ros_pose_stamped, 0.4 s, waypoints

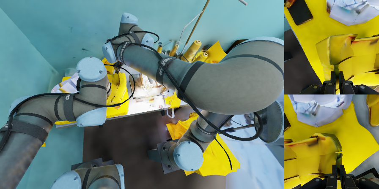R 558 9 208, -10 30 -95, 83 -50 -25, 9. L 372 93 211, 25 6 -97, 86 -47 20, 9. Camera 69 4 740, 46 -19 -86, -22 -97 10
right_pose: {position: {x: 0.5583, y: 0.0094, z: 0.2079}, orientation: {x: -0.865, y: -0.475, z: -0.027, w: 0.158}}
right_gripper: {position: 0.0089}
left_pose: {position: {x: 0.3716, y: 0.0927, z: 0.2109}, orientation: {x: 0.847, y: 0.515, z: 0.126, w: 0.040}}
left_gripper: {position: 0.0092}

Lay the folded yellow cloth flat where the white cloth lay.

right_pose: {position: {x: 0.6295, y: -0.0498, z: 0.2496}, orientation: {x: -0.932, y: -0.327, z: -0.061, w: 0.148}}
right_gripper: {position: 0.0000}
left_pose: {position: {x: 0.4782, y: 0.0866, z: 0.2503}, orientation: {x: 0.918, y: 0.373, z: 0.118, w: 0.059}}
left_gripper: {position: 0.0000}
